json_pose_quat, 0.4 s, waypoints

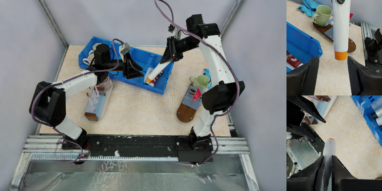R 328 -115 313, 16 76 -63, 40 -63 -66, 14. L 304 -10 262, 9 -99 -7, -94 -11 32, 48. Camera -184 -14 874, 49 -1 -87, 1 -100 2
{"right": {"position": [0.328, -0.115, 0.313], "rotation": [0.402, -0.888, -0.154, -0.160], "gripper": 0.014}, "left": {"position": [0.304, -0.010, 0.262], "rotation": [0.535, 0.612, -0.399, 0.424], "gripper": 0.048}}

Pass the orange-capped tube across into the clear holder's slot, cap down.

{"right": {"position": [0.311, -0.203, 0.299], "rotation": [0.142, -0.958, -0.122, -0.217], "gripper": 0.000}, "left": {"position": [0.282, 0.105, 0.279], "rotation": [0.368, 0.749, -0.312, 0.453]}}
